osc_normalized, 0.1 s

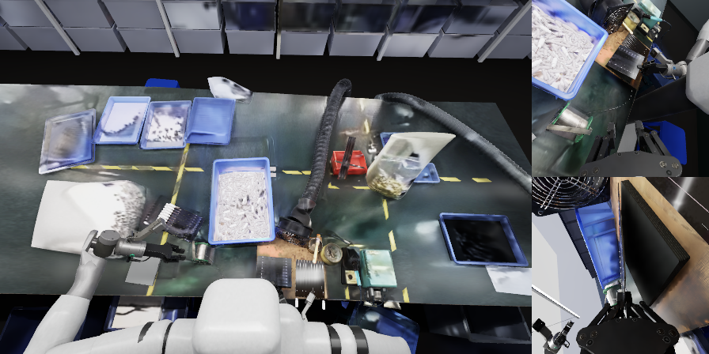R 174 -66 52, 84 48 -24, -29 2 -96, 2. L 255 288 258, -1 -81 -59, -76 -38 53, 30. Camera 79 -34 1234, 47 0 -88, 2 -100 0

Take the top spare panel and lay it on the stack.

[0.005, 0.007, -0.010, 0.001, -0.004, 0.006, 1.00, 0.000, 0.000, 0.000, 0.000, 0.000, 0.000, 0.17]
